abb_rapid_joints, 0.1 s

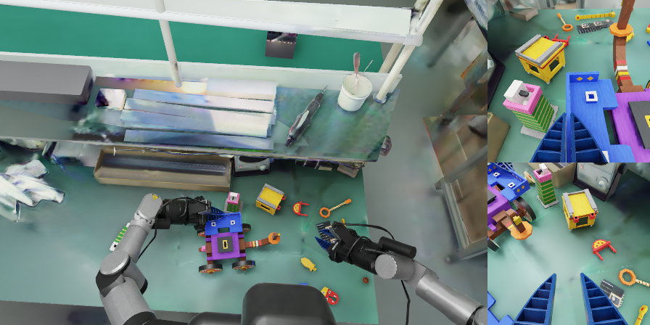R joints -31 -92 59 -116 -120 12 -145, 373 -222 200, 46 58 -67, 78 -62 0, 28. L joints -45 45 -48 -46 -45 -62 21, 451 138 129, 16 -85 -50, -99 -16 -4, 5. Camera 57 56 1356, 45 1 -89, 6 -100 2
T_ROB_R: MoveAbsJ [-30.9,-92.0,58.6,-115.8,-119.8,11.9,-144.9], vmax, fine, tool0;
T_ROB_R: g_MoveTo 28.2;
T_ROB_L: MoveAbsJ [-44.5,45.1,-47.7,-45.7,-44.7,-62.5,21.3], vmax, fine, tool0;
T_ROB_L: g_MoveTo 5.1;

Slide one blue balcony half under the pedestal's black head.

T_ROB_R: g_MoveTo 29.0;
T_ROB_L: MoveAbsJ [-44.5,45.1,-47.8,-45.7,-44.8,-62.7,21.4], vmax, fine, tool0;
T_ROB_L: g_MoveTo 0.0;
